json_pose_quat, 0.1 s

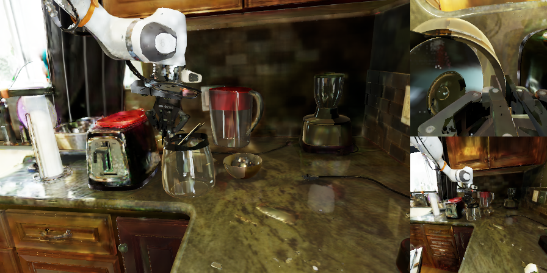R 526 299 152, -10 9 -99, -64 76 13, 10. Camera 225 -405 373, 50 82 -28, 84 -54 -6
{"arm": {"position": [0.526, 0.299, 0.152], "rotation": [0.030, 0.343, -0.937, -0.059], "gripper": 0.010}}

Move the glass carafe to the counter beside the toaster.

{"arm": {"position": [0.527, 0.304, 0.150], "rotation": [0.023, 0.339, -0.938, -0.067], "gripper": 0.000}}
